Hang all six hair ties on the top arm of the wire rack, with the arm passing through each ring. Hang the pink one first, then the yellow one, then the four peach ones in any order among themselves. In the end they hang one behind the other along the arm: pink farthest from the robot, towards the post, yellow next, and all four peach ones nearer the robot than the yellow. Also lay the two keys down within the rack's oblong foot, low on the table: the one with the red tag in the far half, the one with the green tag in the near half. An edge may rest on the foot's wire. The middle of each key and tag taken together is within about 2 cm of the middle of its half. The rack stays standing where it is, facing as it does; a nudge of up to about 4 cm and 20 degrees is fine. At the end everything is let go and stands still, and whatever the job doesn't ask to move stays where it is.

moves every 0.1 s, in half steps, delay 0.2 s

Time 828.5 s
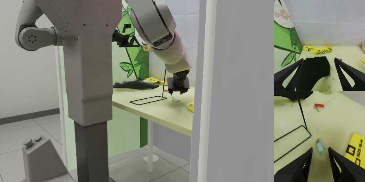C512 R550572567500571570600500501046e508488440 L497513656574539555561496421089e376500553

R503498503
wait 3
R501508502500502500500
R500518500500504500500
R498524501500506500500
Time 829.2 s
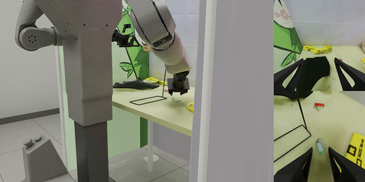C512 R550572568500571570600500501046e507489440 L497513656574539555561496421089e376500553

R498524501
R496522500
R497522499
R500514500
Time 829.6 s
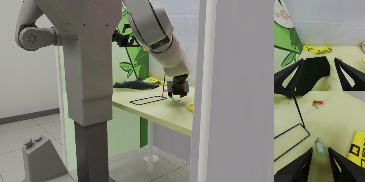C512 R550577568501571570600500498046e506491442 L497513656574539555561496421089e376500553

R503506501
R503504501
R500506500
R500508500
